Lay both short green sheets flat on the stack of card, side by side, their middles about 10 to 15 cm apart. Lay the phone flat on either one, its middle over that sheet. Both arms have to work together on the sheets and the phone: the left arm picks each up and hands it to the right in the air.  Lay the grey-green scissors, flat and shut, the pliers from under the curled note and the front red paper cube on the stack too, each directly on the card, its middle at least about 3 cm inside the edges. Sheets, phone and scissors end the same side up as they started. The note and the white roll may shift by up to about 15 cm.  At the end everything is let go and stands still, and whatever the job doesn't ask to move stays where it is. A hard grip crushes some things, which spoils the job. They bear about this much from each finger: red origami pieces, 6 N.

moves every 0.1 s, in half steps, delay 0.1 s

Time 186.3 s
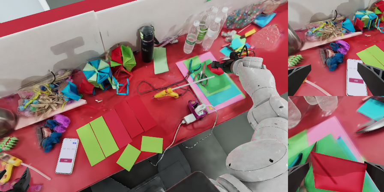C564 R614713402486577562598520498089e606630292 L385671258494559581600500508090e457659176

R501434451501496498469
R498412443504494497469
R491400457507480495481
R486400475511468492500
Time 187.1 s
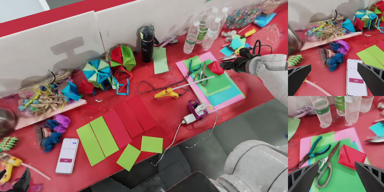C564 R608685385472572563595513528059e627614270 L385671258494559581600500508090e457659176

R457454453512464495500
R460456452512464495500
R459454454512464495500
R460454452513464493500
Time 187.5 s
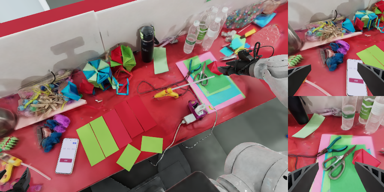C564 R599676375458569559584506553059e629613261 L385671258494559581600500508090e457659176

R460454452513464493500
R460454452512464495500
R460456455512466495500
R462456456513466493500
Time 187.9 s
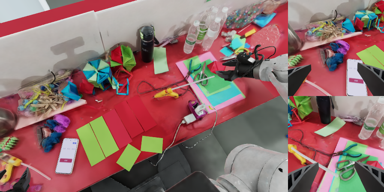C564 R590667366446566552567497574059e631611255 L385671258494559581600500508090e457659176

R461456453513464493500
R460456452513464493500
R460456452513464493500
R459454454512464495500
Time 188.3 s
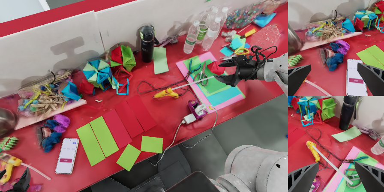C564 R581658356437565542545487588059e631610251 L385671258494559581600500508090e457659176

R459454454512464495500
R459456454513464493500
R460456452513464493500
R460454452513464493500
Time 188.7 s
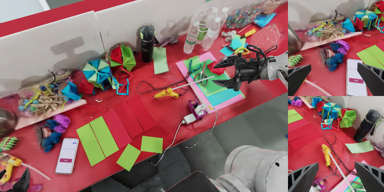C564 R573649346430565530520478595059e631609249 L385671258494559581600500508090e457659176

R460454455513464493500
R459456454513464493500
R457454453514464494500
R457454453514462494500
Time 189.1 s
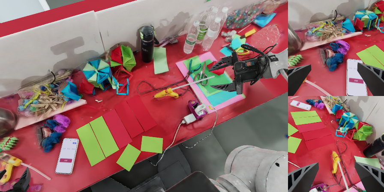C564 R565640335427566516493470595059e632608250 L385671258494559581600500508090e457659176

R459454454513462493500e505474516
R456452455513464493500e506468519
R466466462510470494500
R474474471509476496500
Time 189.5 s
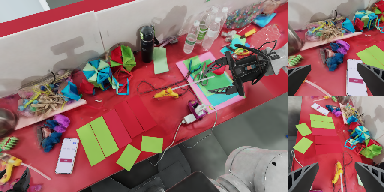C564 R556631326427569503468462587059e632605253 L385671258494559581600500508090e457659176

R488486485505488498500
R493492496e502488501
Re501488498
hold
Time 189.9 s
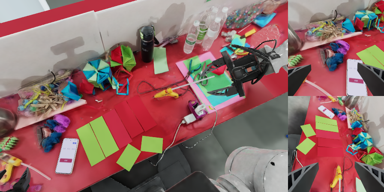C564 R554629323428569500461460583059e632603254 L385671258494559581600500508090e457659176

hold
hold
L503498506499502502500e494496495
L512492524497510505500e480488478
L530490547494520511500e459472458
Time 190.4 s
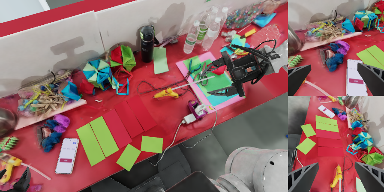C564 R554629323428569500461460583059e632603254 L385670259494559581600501507090e456658175

L554500562490528511500e442456443
L587524563483534507500e430440435
L616552551475536501500e420426436
L638582524470538493500e418414442
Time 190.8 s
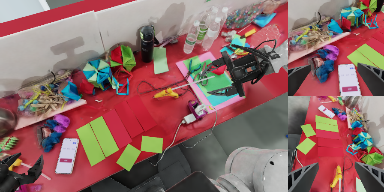C564 R554629323428569500461460583059e632603254 L398671272506564577599505488090e445649165

L646602488463534488500e422410455
L642612452459528488500e429412468
L626604430461524489500e440420480
L597584426465516489500e454438490
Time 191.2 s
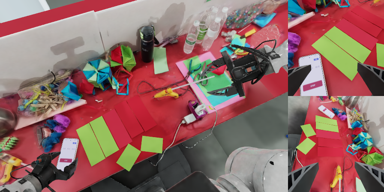C564 R554629323428569500461460583059e632603254 L426690270526578557594492468090e431633157

L557552446477510493500e472462497
L524522476490504497500e487484500
L505506494
hold
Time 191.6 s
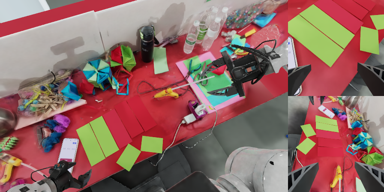C564 R554629323428569500461460583059e632603254 L436699261532584545592484464090e425626156

hold
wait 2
L502502501e497500501
L511504506e498502504
L519506515503500499500e498508508
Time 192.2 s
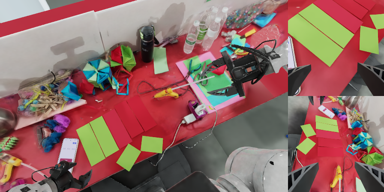C564 R554629323428569500461460583059e632603254 L436700261532584544592483464090e425626156

L530508525e497512514
L541510530505500498500e495518518
L551512536506500497500e495520522
L562514537505502496500e495524527
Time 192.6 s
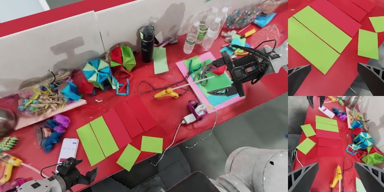C564 R554629323428569500461460583059e632603254 L443702265533583546592483464090e424628159

L566512538504502497500e492526532
L570512539505502498500e491524534
L575512534505504498500e491522536
L579514530e490522540
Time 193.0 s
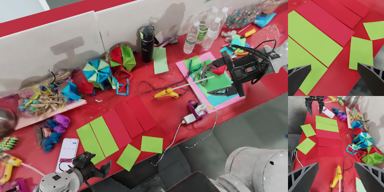C564 R554629323428569500461460583059e632603254 L456706272534581547591483463090e423632164

L580512523502506501500e489522544
L578512515500508504500e488518545
L572514508499508506500e487516547
L567514501499508506500e487512547
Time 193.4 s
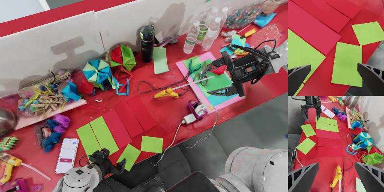C564 R554629323428569500461460583059e632603254 L471710274534582545591485461090e421636173

L559514495498510508500e485508546
L551516488499510511500e485506546
L542516484498510512500e486504545
L535516480496512512500e488502541
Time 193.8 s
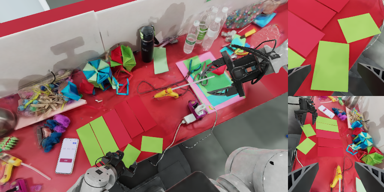C564 R554629323428569500461460583059e632603254 L482714271530586541589490456090e418637181

L525514482498510512500e489500539
L516512481498508512500e489496535
L512510481499508511500e490496528
L507508486500508509500e493496523
